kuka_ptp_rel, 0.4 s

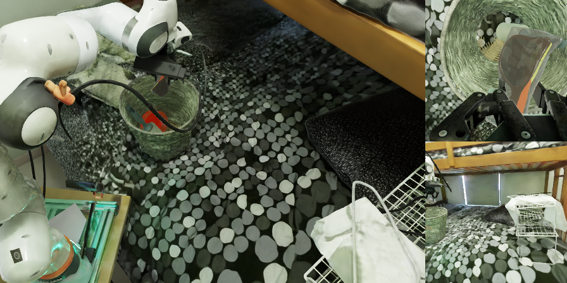R joints 30 3 36 -113 8 122 -24, 555 -217 371, 15 12 -98, 6 99 13, 38. Camera -289 -461 1134, 62 6 -78, 9 -100 0

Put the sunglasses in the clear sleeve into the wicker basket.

PTP_REL {A1 0.43, A2 3.82, A3 -0.07, A4 -4.50, A5 -2.15, A6 7.72, A7 0.64}
GRIP(0.4)
